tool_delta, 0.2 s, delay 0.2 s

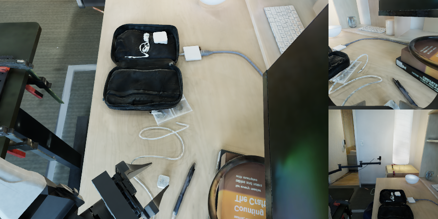R -15 496 83, 76 19 63, 63 7 -78, 59. Camera 542, 1 89 46, 100 -1 0

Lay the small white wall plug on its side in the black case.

R478518512494504494500
